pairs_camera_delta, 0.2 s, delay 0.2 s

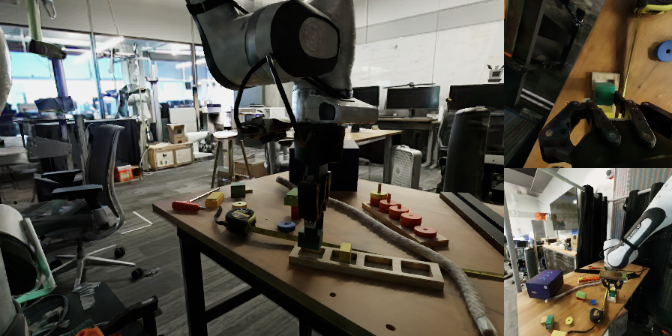R 96 100 491, -5 99 15, 38 -12 92, 32. Camera 257, -3 -98 -21

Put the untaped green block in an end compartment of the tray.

position x=+4 y=-2 z=+2 rotation rx=+0.0 ry=+0.2 rz=+0.1 grip=-32
